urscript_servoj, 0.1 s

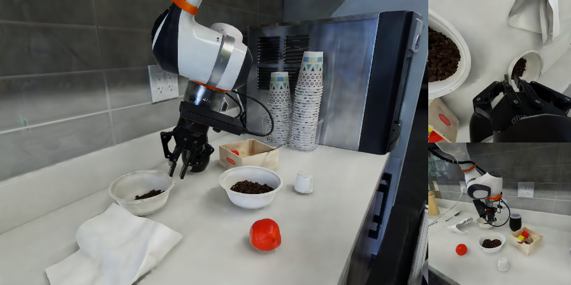R joints 16 16 -7 -134 54 156 -10, 546 98 75, 20 33 -92, 48 78 39, 20. Camera 89 454 339, 64 -70 -32, -74 -67 -4
servoj([0.2750, 0.2747, -0.1270, -2.3450, 0.9495, 2.7312, -0.1739])
rq_move(194)

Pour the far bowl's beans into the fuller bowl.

servoj([0.2706, 0.3660, -0.0939, -2.2893, 1.0060, 2.7635, -0.2114])
rq_move(195)
